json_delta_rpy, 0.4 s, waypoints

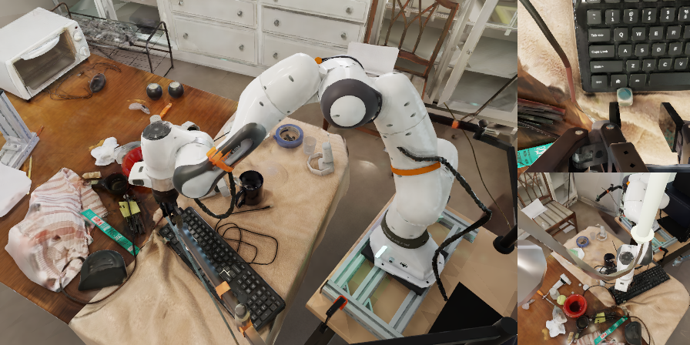R 532 427 117, -1 12 -99, -99 13 2, 37. Camera -86 720 1139, 41 -46 -79, -75 -67 0

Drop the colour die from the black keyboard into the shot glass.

{"arm": {"position": {"x": 0.7, "y": 21.7, "z": -12.1}, "rotation": {"roll": 1.1, "pitch": -1.1, "yaw": 2.2}}}
